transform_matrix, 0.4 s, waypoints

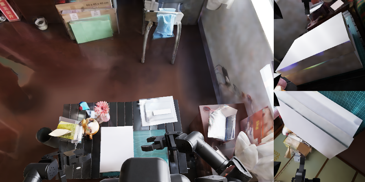R 296 -22 205, 6 88 -47, -56 42 72, 94. L 270 296 203, 31 -80 -52, 41 60 -68, 94. Camera 52 18 1485, 43 -2 -90, -6 -100 0
right matrix: -0.827 -0.559 0.057 0.296 -0.221 0.417 0.882 -0.022 -0.517 0.716 -0.469 0.205; gripper: 0.094
left matrix: -0.858 0.411 0.309 0.270 0.002 0.604 -0.797 0.296 -0.514 -0.683 -0.519 0.203; gripper: 0.094

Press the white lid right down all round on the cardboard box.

right matrix: -0.826 -0.561 0.059 0.306 -0.217 0.413 0.884 -0.028 -0.521 0.717 -0.463 0.211
left matrix: -0.855 0.416 0.311 0.277 0.000 0.599 -0.801 0.301 -0.519 -0.685 -0.511 0.208
